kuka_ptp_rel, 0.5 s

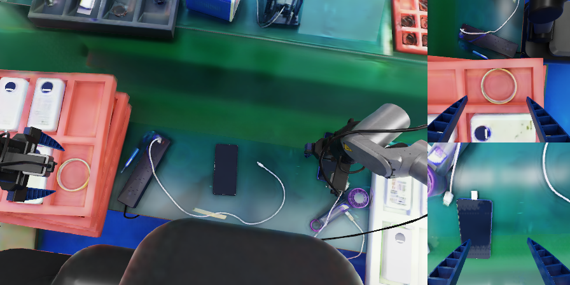R joints -60 -68 82 -93 104 -55 -43, 354 -300 86, 0 0 -100, 4 100 0, 87. L joints -47 123 -80 -118 -48 -44 14, 197 388 247, 3 -34 -94, -100 -3 -2, 95. Camera 142 -3 948, 24 3 -97, 14 -99 0

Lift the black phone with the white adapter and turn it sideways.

R: PTP_REL {A1 1.10, A2 -1.82, A3 -0.81, A4 4.33, A5 -4.11, A6 1.36, A7 -6.02}
R: GRIP(87.9)
L: GRIP(95.6)
